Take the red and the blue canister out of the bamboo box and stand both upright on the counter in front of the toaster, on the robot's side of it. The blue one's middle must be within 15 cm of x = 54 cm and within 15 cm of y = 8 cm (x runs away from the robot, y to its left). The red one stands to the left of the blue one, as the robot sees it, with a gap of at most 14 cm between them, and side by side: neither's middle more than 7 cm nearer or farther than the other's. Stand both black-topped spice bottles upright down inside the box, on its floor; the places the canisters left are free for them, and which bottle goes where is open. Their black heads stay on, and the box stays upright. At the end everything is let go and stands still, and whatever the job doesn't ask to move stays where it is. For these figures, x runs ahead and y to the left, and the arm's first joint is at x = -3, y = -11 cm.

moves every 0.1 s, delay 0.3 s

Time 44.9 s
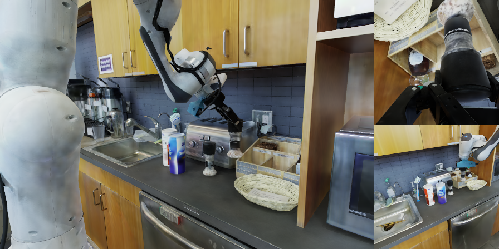C511 R549546464564576512483499599056e459439367

R577508505499497500490
R559522510499497500490
R545535514499497500490
R529548517499497500490
R520555517499497500490
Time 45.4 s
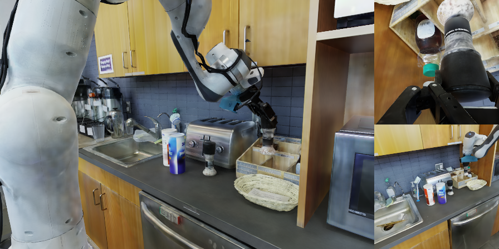C511 R581542459563576512483499599056e473446371

R515559516499497499490
R512560514
R510552513
R508543512
R507532510
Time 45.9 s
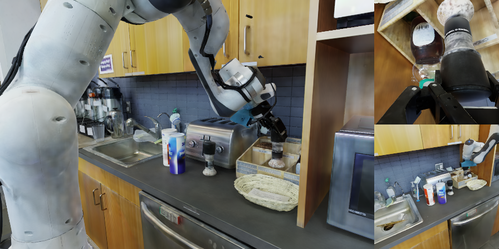C511 R590558461562578512481500598056e482456376

R506524509
R505516508
R505510507
R504507506
R503506505
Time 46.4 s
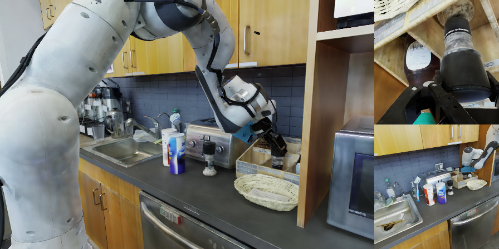C511 R591571462561578512481500598056e487463381

R503506505
R502507504
R502507504
R502505503
R502503502
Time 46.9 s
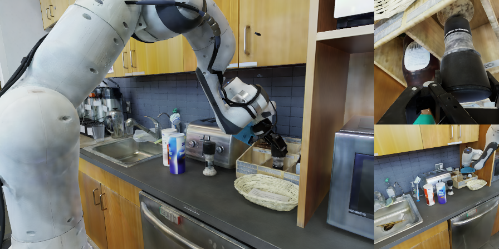C511 R591572463562577513481500598056e487464382

hold
hold
hold
hold
hold
